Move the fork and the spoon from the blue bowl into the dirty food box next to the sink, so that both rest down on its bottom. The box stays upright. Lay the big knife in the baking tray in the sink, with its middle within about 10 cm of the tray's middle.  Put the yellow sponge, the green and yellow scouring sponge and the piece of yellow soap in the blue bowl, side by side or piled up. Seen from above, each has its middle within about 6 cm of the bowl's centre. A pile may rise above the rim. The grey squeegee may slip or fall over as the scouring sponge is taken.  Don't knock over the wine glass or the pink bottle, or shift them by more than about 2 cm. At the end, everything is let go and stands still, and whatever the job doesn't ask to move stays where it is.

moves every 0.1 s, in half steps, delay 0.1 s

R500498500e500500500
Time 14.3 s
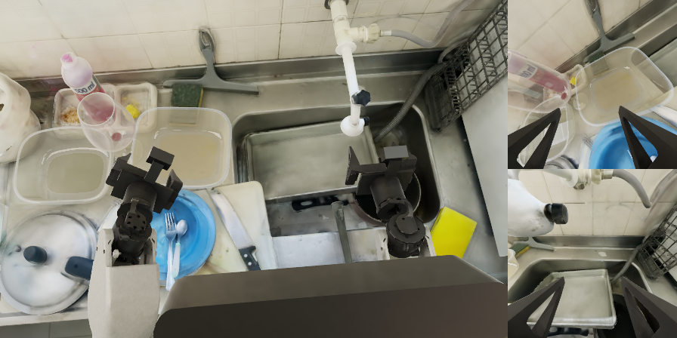C573 R565715325492536593600501508089e571706166 L448715316498560580587540471089e447709168

R496498498502496496500e502498496 L500506498
R498494498507494488500e506496494 L500506498
R500488496509490483500e511496491 L498504498
R500486494512488477500e515494489 L498504498
R501484490514484471500e517492485 L500504498
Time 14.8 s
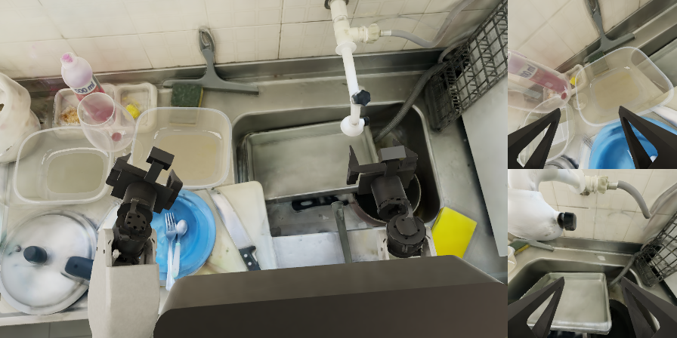C573 R565713326491532594599494512090e572706166 L448715316498560580587540471089e447709168

R497484488514480467500e519490483 L500504498
R493486483513476461500e521490483
R487490479513472457500e523488482
R484496475511468453500e526488480
R482506469508466448500e528486480
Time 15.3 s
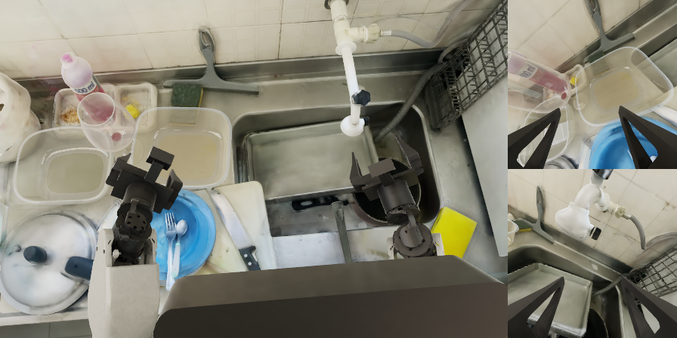C573 R565708323480523595585456528090e577704162 L448715316498560580587540471089e447709168

R481518463504462444500e530484478
R481530457500460440500e530484478
R489544451497460436500e530482478
R498554446493458435500e530482478
R510562441487458433500e532480478
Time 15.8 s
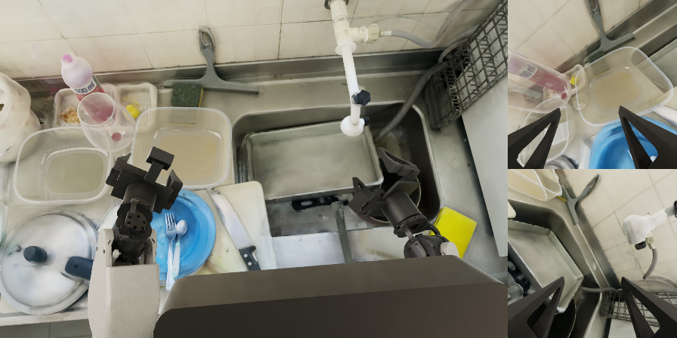C573 R562713315465533588544423546090e583701158 L448715316498560580587540471089e447709168

R525570438483462431500e532480478
R539570435481464430500e530480478
R553570432477466430500e530480478
R569566431475470430500e530480480
R581556434475472432500e527480482
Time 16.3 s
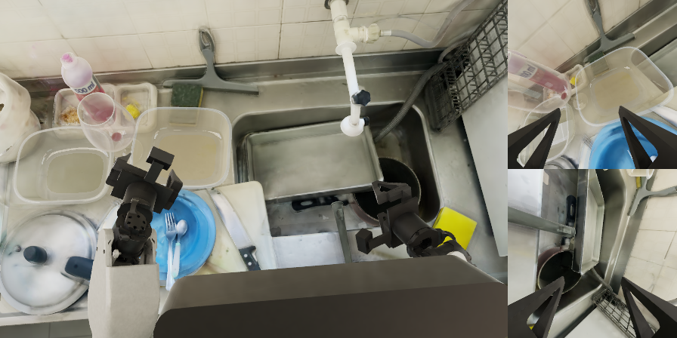C573 R572731298473570566468429563090e591696153 L448715316498560580587540471089e447709168

R591544436475476434500e525480484
R593530440475480436500e525482486
R590518446476484442500e523482488
R586508452478486448500e521484489
R581500458479488452500e517486489
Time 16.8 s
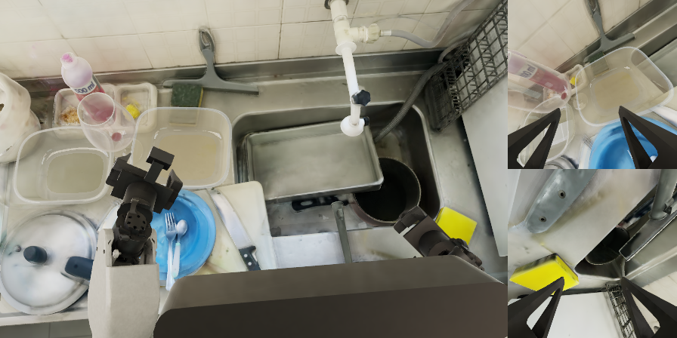C573 R596739284509588547428474564090e597692150 L448715316498560580587540471089e447709168

R567494465483490459500e515488491
R552492472486494467500e513490493
R538494479490496477500e508492495
R521498487493498487500e504494496
R507500492e502496496
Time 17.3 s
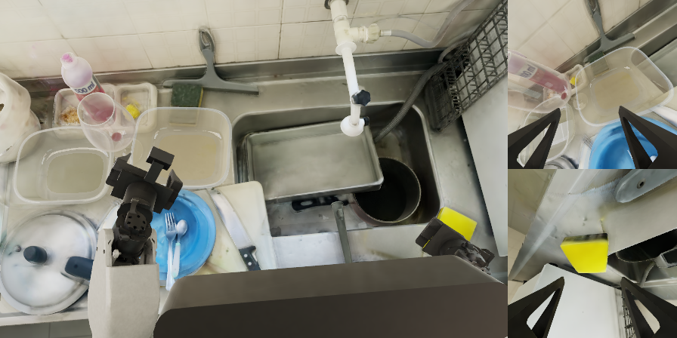C573 R611737278533587538421504561090e600690149 L448715316498560580587540471089e447709168

R498502496
R496502498
R498502496
R498502496
R498502498
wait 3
L515496489496516504500
L528494476491530507500
L530490470491538513500e416480492
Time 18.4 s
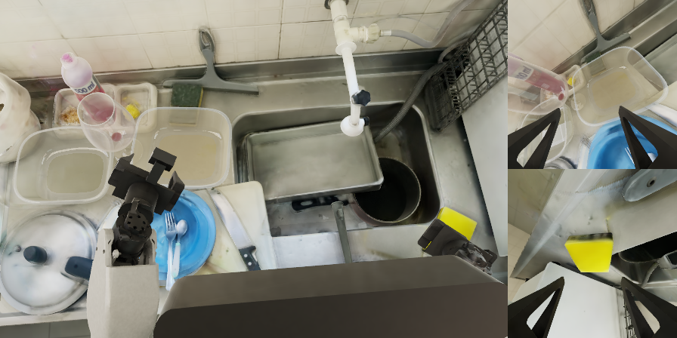C573 R612737277534586537421506561090e600690149 L449715316501561579586540468089e446709168

L526488470491538513500e426480495
L528490470491538511500
L530488470491538511500
L528490470493540514500
L528490472493540512500e439480516
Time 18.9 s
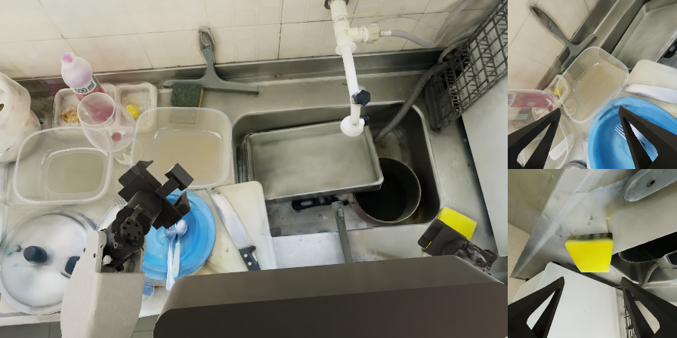C573 R612737277534586537421506561090e600690149 L458714307521570568564543436089e424703168

L530492472491538511500e450484520
L532492476493536512500
L532492476493538512500
L526496478493540512500
L526498478493538512500
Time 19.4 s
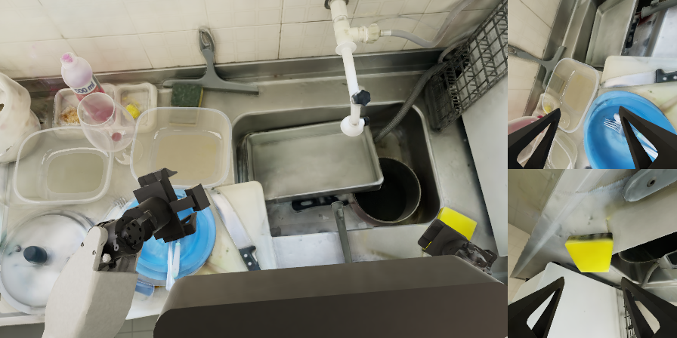C573 R612737277534586537421506561090e600690149 L467713299536578552535541416089e409698173

L528502478491538511500
L528506476491538511494
L526504480493538512494
L523510482493538512493
L525514482491538511500
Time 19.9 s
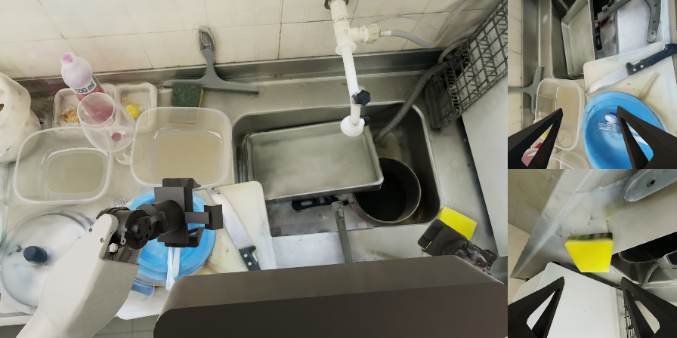C573 R612737277534586537421506561090e600690149 L476714292543584532501535406082e398694184

L525516484491538511494
L525516486493536512500
L523516488493536510494
L523518486491536509500
L523518488493536512493
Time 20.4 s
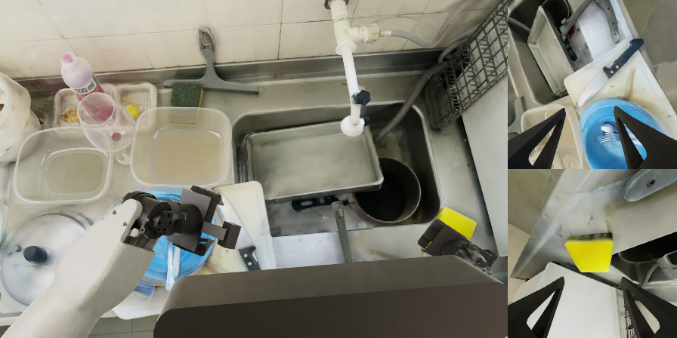C573 R612737277534586537421506561090e600690149 L483720285543590509467525409073e394693197

L525518488493538512500
L527518488493538510494e493492572
L529518490493536510500e493490576
L527516490493538510493
L521516493493538512495
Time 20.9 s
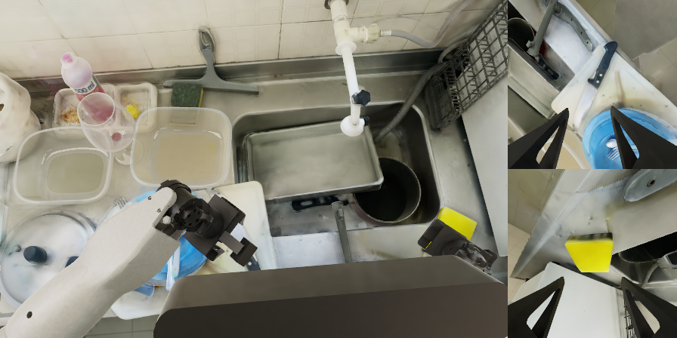C573 R612737277534586537421506561089e600690149 L491726278534593488436514424062e394693211

L516508501496520506500e494484560
L524508496496518504500e490480561
L508508499497522508500
L506506506499522508500
L510504505500512502500e491480545
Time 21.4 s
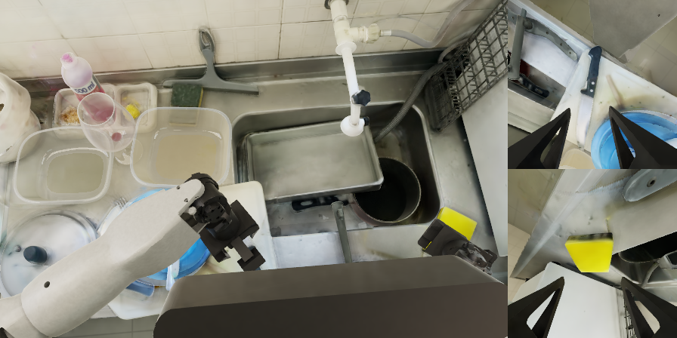C573 R612737277534586537421506561089e600690149 L494729275524594476420505440058e395691224

L516506495498510502492e486474549
L504504498498512504492
L497502512500510506495
L506504502498512504500e497480544
L513508493496514504500e494474552
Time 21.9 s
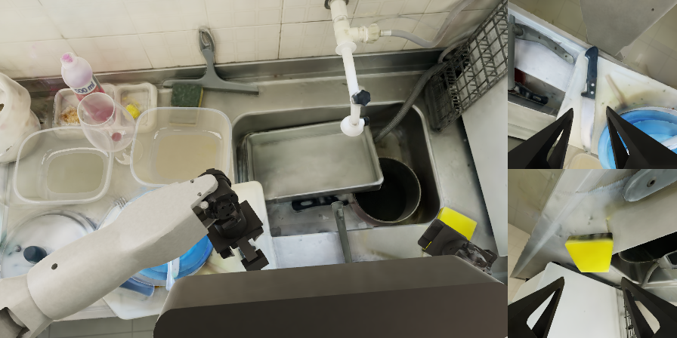C573 R612737277534586537421506561089e600690149 L497731274519594472414502448050e394688233

L510504497498512502500
L501496518
L499496516e499490516
L502500504e497494512
hold
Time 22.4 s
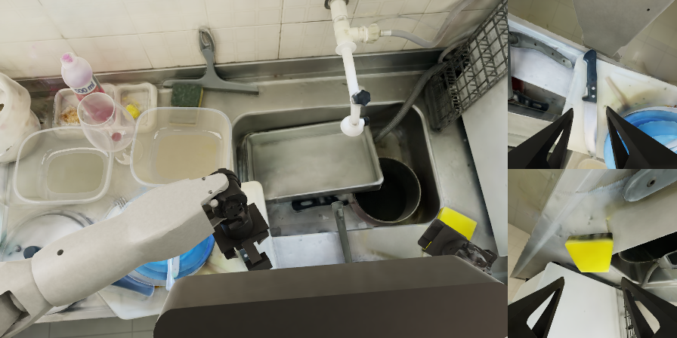C573 R612737277534586537421506561089e600690149 L499731273516594469411500454050e394685239

hold
hold
hold
hold
L505528490
L509556481
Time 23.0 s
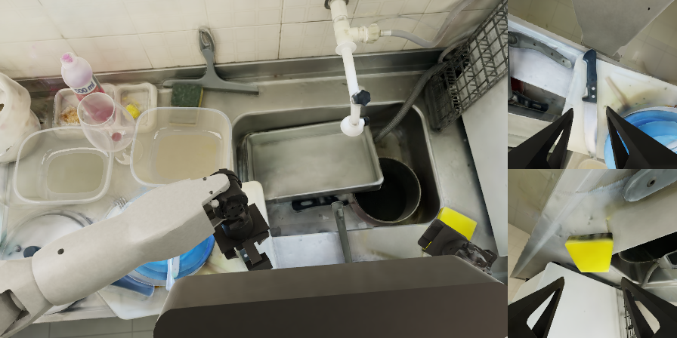C573 R612737277534586537421506561089e600690149 L499732273516594470411501454050e394685239

L512574473498502502500e506506496
L510554471e502498506
L512548479
L512548497
L511540493
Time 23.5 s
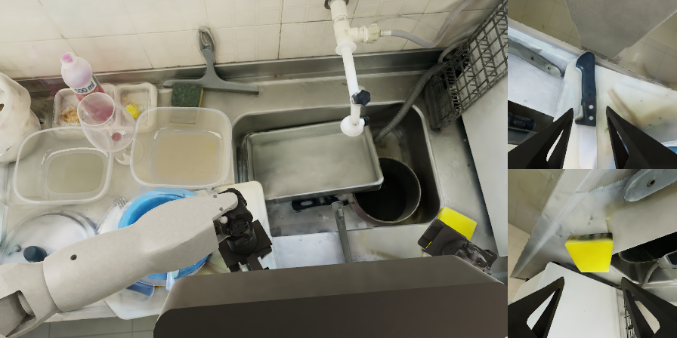C573 R612737277534586537421506561089e600690149 L500745267515593468411499455050e394685238

L507526484
L507516484e500498506
L507508492500502498460e499496510
L502502498500502500460
L498500502500500502464
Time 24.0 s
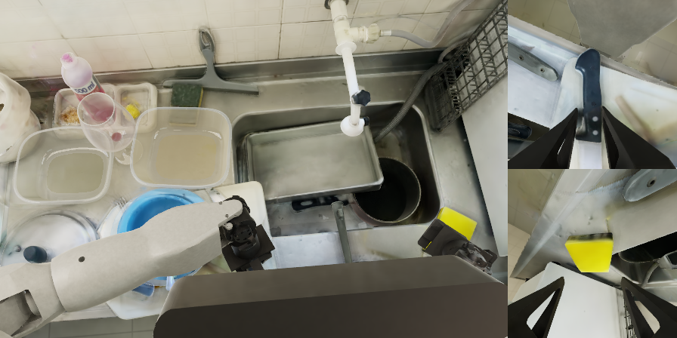C573 R612737277534586537421506561089e600690149 L502752266516594469411501455036e396686238

L500500500500500502465
L498500498500500500465
hold
L511478481490500495490
L523452464483500491490
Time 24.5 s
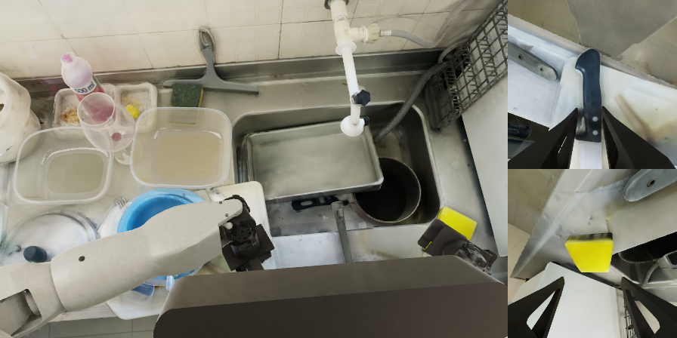C573 R612737277534586537421506561089e600690149 L502751266516593468411500455036e396686238

L532442450490500493490
L536442442502500498490
L528430452510502503490e500490522
L520414467512504505490e499480540
L510434497512502503490
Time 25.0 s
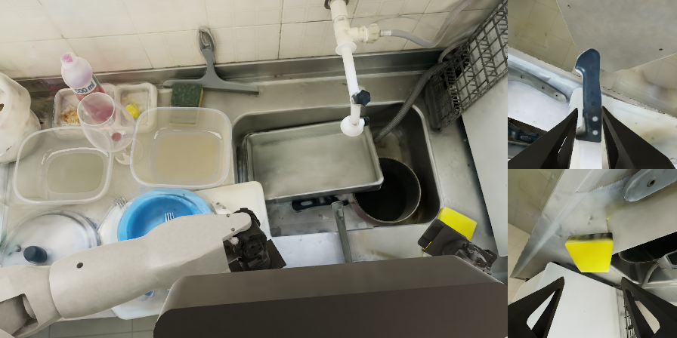C573 R612737277534586537421506561089e600690149 L507740255517592465411499454036e396686239

L509466521510500499490
L503496508
L503502492
L504500494
L504498496
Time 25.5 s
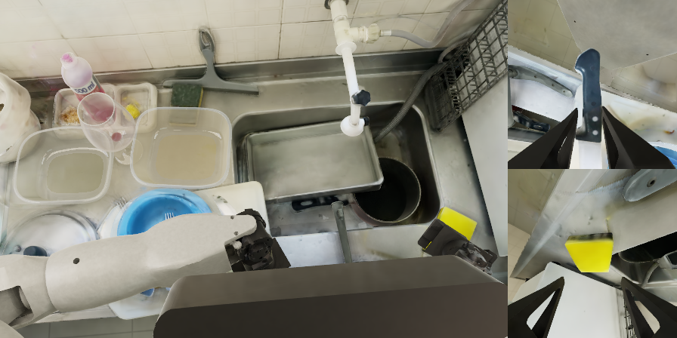C573 R612737277534586537421506561089e600690149 L508732256514594470411499455036e396684244

L502498498
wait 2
L510496527502500498490
L522492556506500498490
L529488574510500499490
L524488562508502499490e518478559
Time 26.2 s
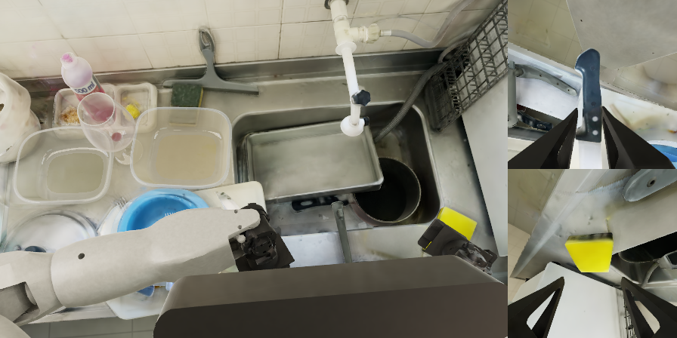C573 R612737277534586537421506561089e600690149 L511732260515594471411500455036e398684246

L522488560508502501490e515470563
L521488568508502501490
L528486584512500499490
L524488562510500499490
L522494556506500500490e521476548
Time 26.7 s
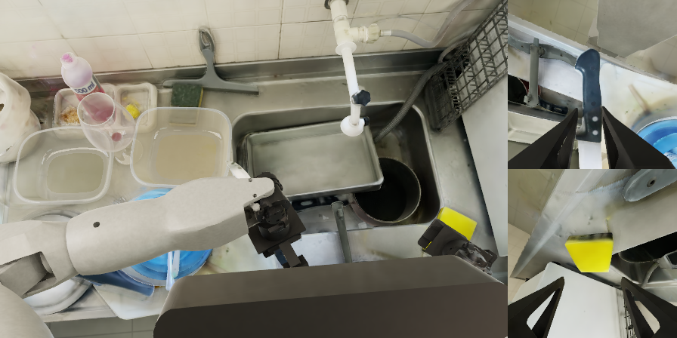C573 R612737277534586537421506561089e600690149 L516729276515596477410503456036e404681258

L523498564e522472554
L528494582506500498490
L523490572508498497490
L522502560502496498490
L524514560496496500490e531486536
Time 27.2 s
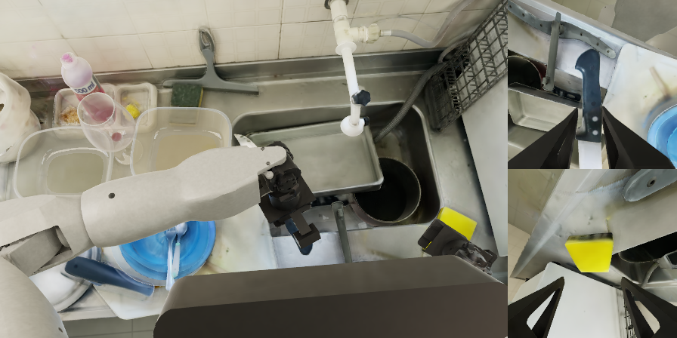C573 R612737277534586537421506561089e600690149 L521728290516597480411506455036e410677268

L529520568494494500490e539486541
L520508558
L522508562496492498490
L524524558486490497490
L525538564482486499490
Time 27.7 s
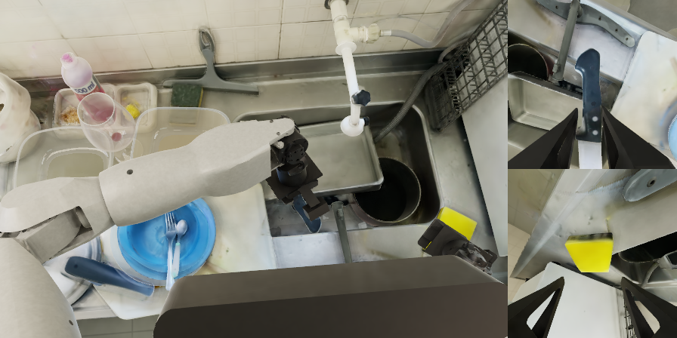C573 R612737277534586537421506561089e600690149 L527733303518595474413503450036e417676274

L519528545490490499490e535498521
L519530539486490499490e537498519
L521538544480488497490
L524544560480484497490
L524546554480484497490
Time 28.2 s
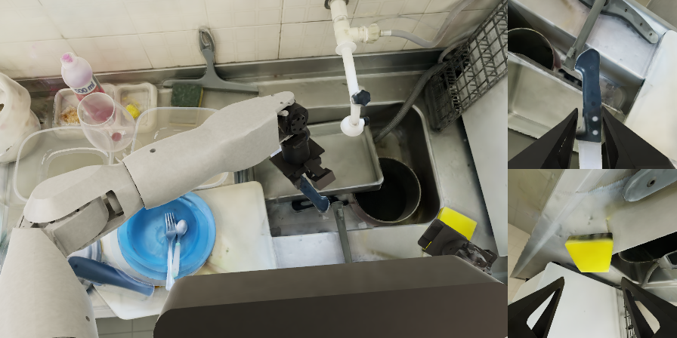C573 R612737277534586537421506561089e600690149 L531741312522590463418496442036e427678277

L527550548476484498490
L525548540476486498490
L527546542478484498490
L525546546476484496490e587498518
L525544544478484496490e591492521
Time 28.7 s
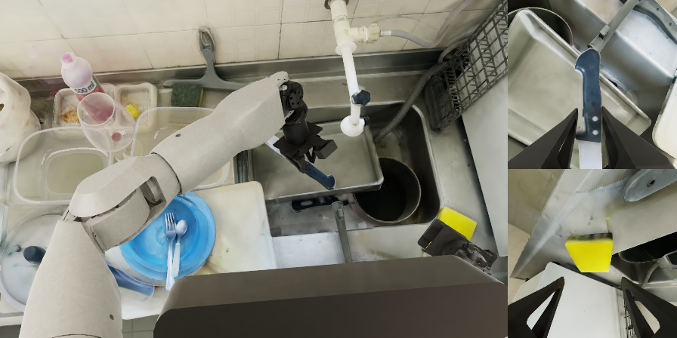C573 R612737277534586537421506561089e600690149 L536753326532580449428485432036e445681280

L529540548484476501490
L536536555488468505490
L531518538494478504490
L534512527500478506490
L534510527503468508490
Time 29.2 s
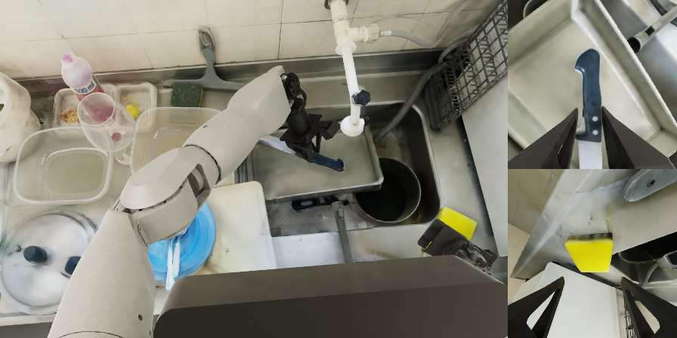C573 R612737277534586537421506561089e600690149 L543763336541575448443476421036e464680282

L532514532507460511490
L526512524507462513490
L527510516507464513490
L525510516509464513490
L525508518511464513490
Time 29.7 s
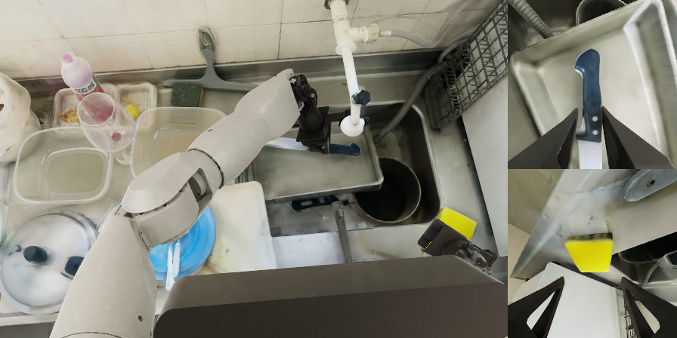C573 R612737277534586537421506561089e600690149 L552765343548582468475478406036e464682280

L523508518511464513490
L513504509506480506490
L506512502502492504490
L502520504502494504490
L503522508504492504490
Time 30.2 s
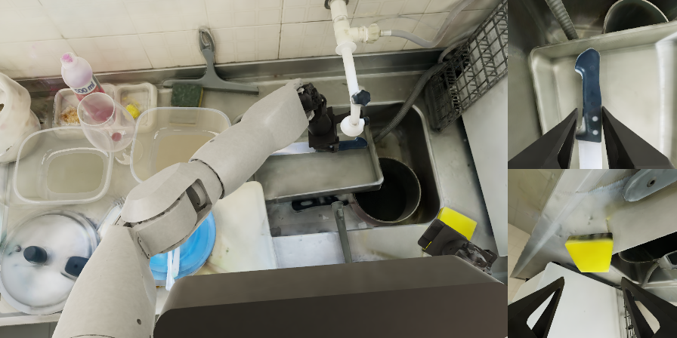C573 R612737277534586537421506561089e600690149 L555768346547586482497481402036e463685277

L508516505502494502490
L510512505502494500490
L508512505502494502490
L506514502502494502490
L504514502502494502490
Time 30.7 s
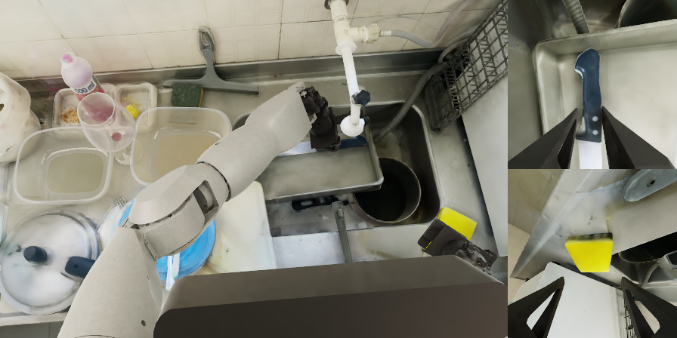C573 R612737277534586537421506561089e600690149 L557771347546588487502484401036e466686276

L502508502502496502519
L500502502500500500519
L500498502500500500518
hold
hold
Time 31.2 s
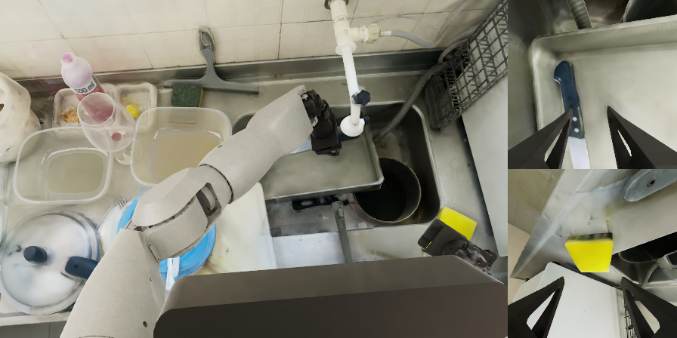C573 R612737277534586537421506561089e600690149 L557773347546588488505484401053e467687275

L498500504
hold
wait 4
L483460489500504500500
L466416477498508500500
L438406471492522501500
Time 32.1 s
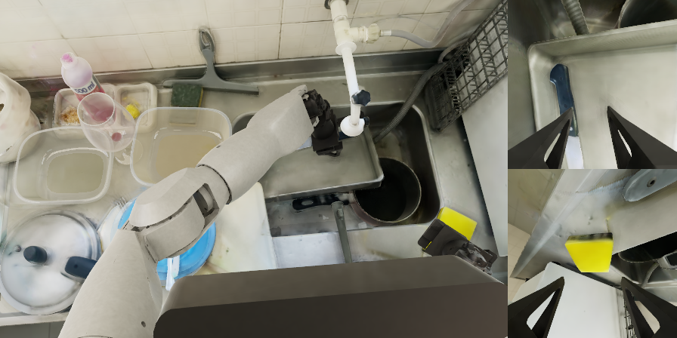C573 R612737277534586537421506561089e600690149 L558769345546588486503483401053e464686276

L407426481490530505500
L401440489491532507500
L409442483492534505500
L416440468492538503500
L417440460494538504500
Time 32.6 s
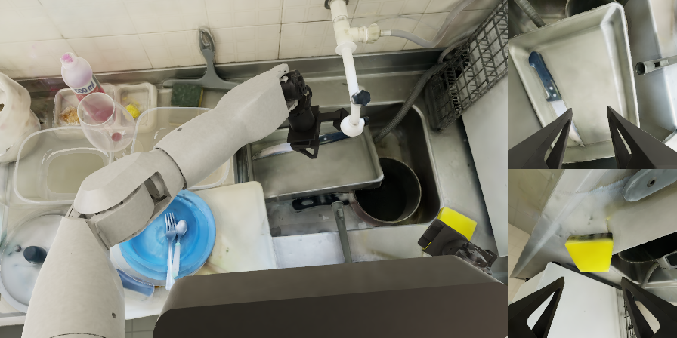C573 R612737277534586537421506561089e600690149 L539751336537586465477472407053e444679281

L429448457498532500500e426476499
L433460461502526498500e428482491
L439468458504524498500
L456482467502516500500
L460482465502514500500
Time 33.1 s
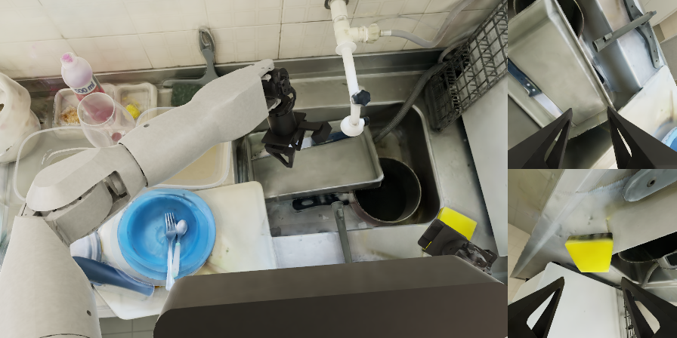C573 R612737277534586537421506561089e600690149 L526740327528586457455472415053e429673282

L457478457504518496500
L450470442504522494500
L456482465504514498500e446470496
L456482467504514500500e448464498
L455472463506518498500
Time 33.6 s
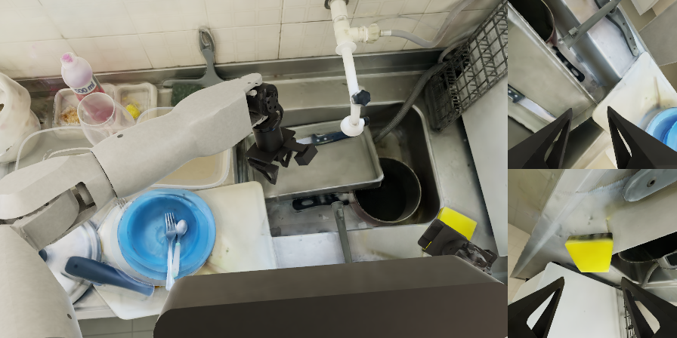C573 R612737277534586537421506561089e600690149 L517735315523586455443475422053e417670278

L455460453507522492500
L460476467504512496500
L458482467502512498500
L455478457504518498500e449464488
L452470440504522496500e441456486
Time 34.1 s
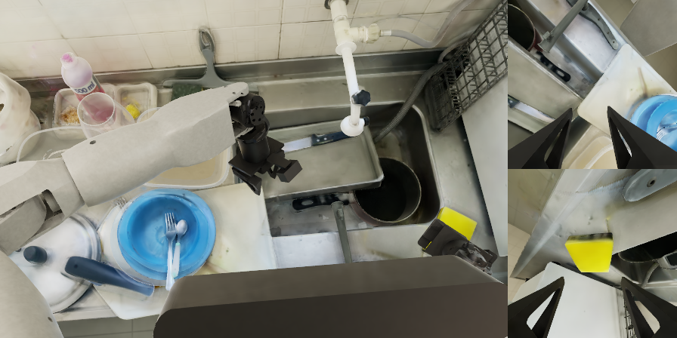C573 R612737277534586537421506561089e600690149 L508730308520587456433480429053e406665276

L462474467504514498500
L462474475506512496500
L457474463506516496500
L452468442504522494500
L459482463502514498500
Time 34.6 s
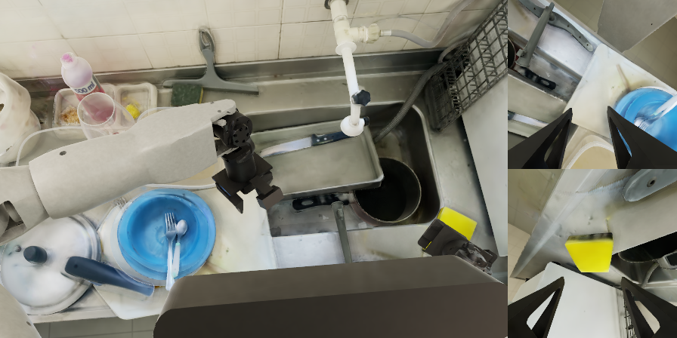C573 R612737277534586537421506561089e600690149 L499723294516588456420485442053e395658271

L456486467504514498500
L451482458506518496500
L446476444504522494500
L456486465502512498500
L454490469504512498496
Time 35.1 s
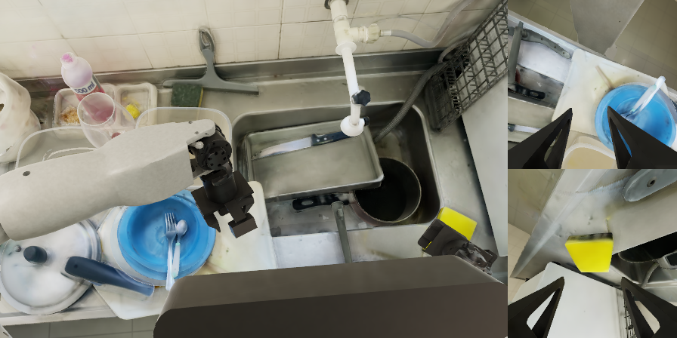C573 R612737277534586537421506561089e600690149 L489718284512589457411490455053e384653264

L447490462506518496500
L438484447504522496500
L450492466502512500500
L452494470504512498495
L446494464504518496495
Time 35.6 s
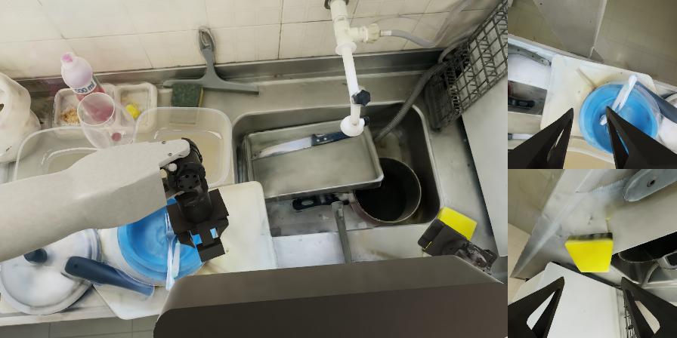C573 R612737277534586537421506561089e600690149 L478716276509590458406493465049e376648255

L439494454504520496500
L448498468502512498500
L460498475502510498500
L466498475502510498500
L470498476502510498500e479494454
